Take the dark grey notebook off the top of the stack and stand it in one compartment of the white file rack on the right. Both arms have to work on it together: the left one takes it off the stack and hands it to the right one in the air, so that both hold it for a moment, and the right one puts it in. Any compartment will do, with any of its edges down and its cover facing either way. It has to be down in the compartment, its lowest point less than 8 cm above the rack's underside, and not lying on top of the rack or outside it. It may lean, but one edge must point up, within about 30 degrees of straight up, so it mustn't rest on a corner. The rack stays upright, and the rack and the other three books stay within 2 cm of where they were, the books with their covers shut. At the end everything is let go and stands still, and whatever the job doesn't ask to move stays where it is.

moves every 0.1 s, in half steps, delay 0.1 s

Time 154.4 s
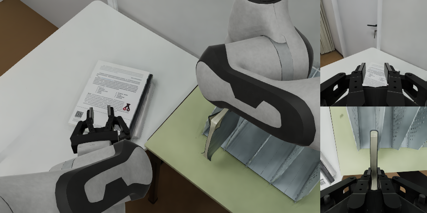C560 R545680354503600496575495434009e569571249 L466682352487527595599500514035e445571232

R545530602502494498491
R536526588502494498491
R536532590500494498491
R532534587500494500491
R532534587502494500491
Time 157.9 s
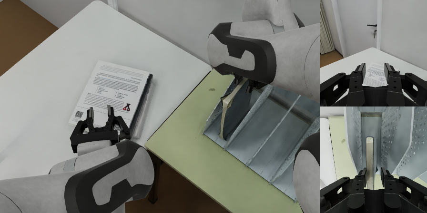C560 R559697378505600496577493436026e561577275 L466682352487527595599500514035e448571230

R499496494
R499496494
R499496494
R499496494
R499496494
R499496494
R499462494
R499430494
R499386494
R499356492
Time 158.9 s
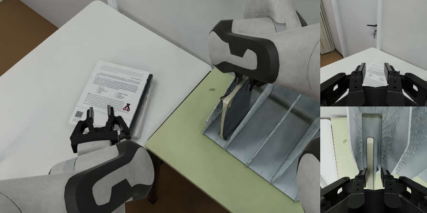C560 R559691378504600497577495436026e562576272 L466682352487527595599500514035e448571230

R503364492
R503388492
R503434490494502495500
R505472492495502493500
R505496494495502493500
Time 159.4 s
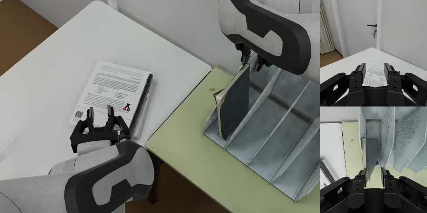C560 R558671377502600498577498437026e565573264 L466682352487527595599500514035e448571230

R505504494495502493500
R505504494495502493500
R505504494495502493500
R502502498495502493500
R502502502496502496500
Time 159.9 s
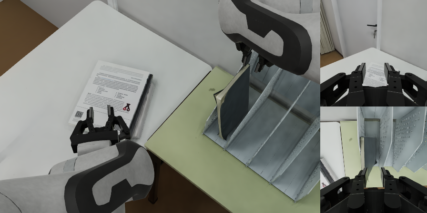C560 R559671376504600497577495437026e565573264 L466682352487527595599500514035e448571230

R500500504
R501498506
R502498504
hold
hold
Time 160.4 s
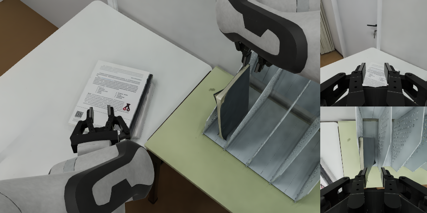C560 R559671377505600496577493436026e565574265 L466682352487527595599500514035e448571230

hold
hold
hold
hold
hold
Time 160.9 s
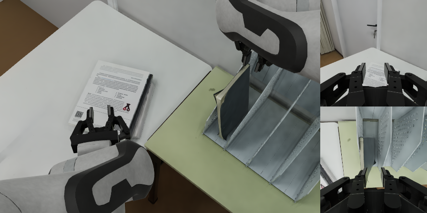C560 R559671377505600496577493436026e565574265 L466682352487527595599500514035e448571230

hold
hold
hold
hold
hold
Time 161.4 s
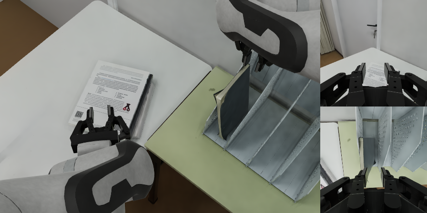C560 R559671377505600496577493436026e565574265 L466682352487527595599500514035e448571230

hold
hold
hold
hold
hold
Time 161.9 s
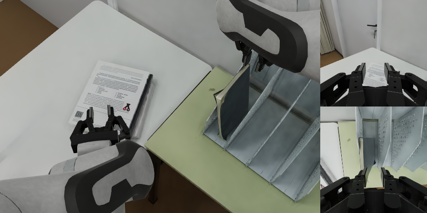C560 R559671377505600496577493436026e565574265 L466682352487527595599500514035e448571230

done
